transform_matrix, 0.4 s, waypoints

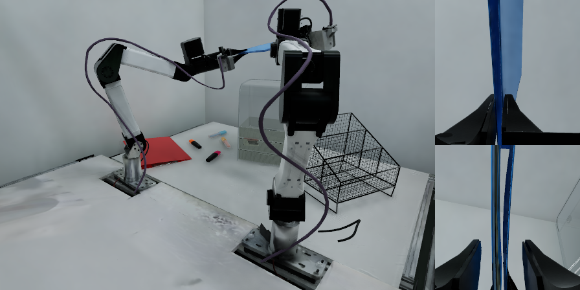R 357 -100 477, 97 22 6, 11 -21 -97, 30. L 383 85 444, 61 -75 26, 14 -22 -97, 3. Camera -548 -538 516, 72 58 -37, 63 -78 0
right matrix: 0.204 0.106 0.973 0.357 -0.951 -0.213 0.222 -0.100 0.231 -0.971 0.057 0.477; gripper: 0.030
left matrix: -0.777 0.141 0.613 0.383 -0.628 -0.216 -0.747 0.085 0.027 -0.966 0.257 0.444; gripper: 0.003

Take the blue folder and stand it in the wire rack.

right matrix: 0.199 0.109 0.974 0.364 -0.955 -0.202 0.217 -0.102 0.221 -0.973 0.064 0.481; gripper: 0.000
left matrix: -0.762 0.132 0.634 0.386 -0.647 -0.213 -0.733 0.085 0.038 -0.968 0.247 0.439; gripper: 0.000
